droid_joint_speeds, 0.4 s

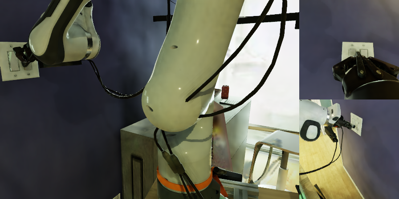R joints 1 -16 -17 -152 -7 197 1, 579 -145 407, 83 -17 -53, 20 98 0, 0. Camera -85 423 460, 34 -91 -23, -94 -35 0

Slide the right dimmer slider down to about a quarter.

[0.30, -0.06, -0.44, 0.16, -0.16, -0.17, -0.03, 1.00]
